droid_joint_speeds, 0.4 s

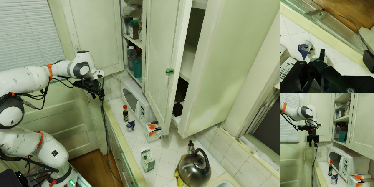R joints 2 -28 12 -132 -1 106 7, 406 92 341, 4 -10 -99, -9 99 -10, 69. Camera -77 -654 1006, 64 49 -59, 61 -79 1

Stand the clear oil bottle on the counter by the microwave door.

[-0.04, 0.24, 0.02, 0.37, -0.05, 0.31, 0.04, 0.21]
